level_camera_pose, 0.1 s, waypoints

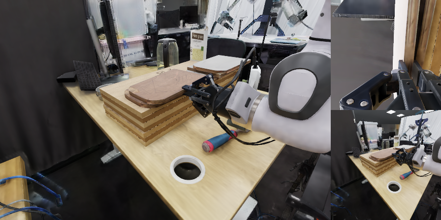R 59 202 466, -68 2 73, 5 100 1, 15. Camera 357, -2 50 86, 100 4 0
R515551366432502573505600501015

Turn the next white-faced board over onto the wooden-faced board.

R513553366432500573500600500000
